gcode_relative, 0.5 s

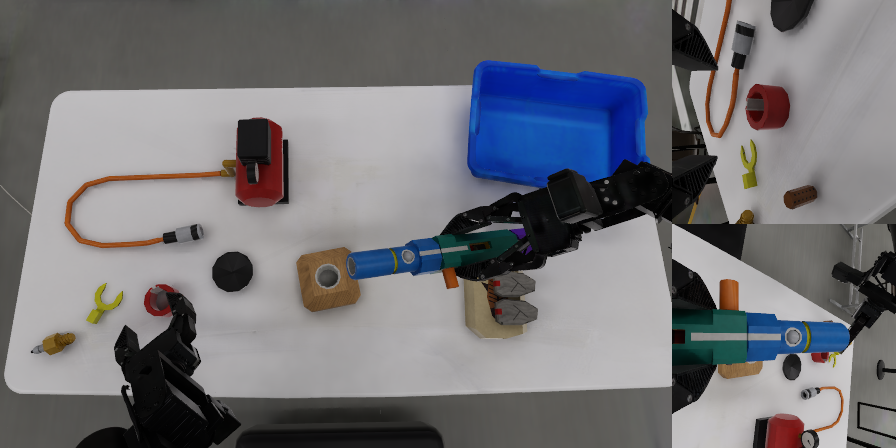R 438 -163 202, -16 78 -61, 98 19 0, 46. L 363 299 104, 55 46 -70, -64 77 0, 75. Camera 302 -1 849, 27 1 -96, 0 -100 -1

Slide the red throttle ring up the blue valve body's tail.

T1 G91 G1 X0.0 Y0.0 Z0.0 A0.0 B0.0 C0.0 S35.0
T2 G91 G1 X11.3 Y-5.9 Z-37.3 A0.3 B1.0 C20.7 S76.1
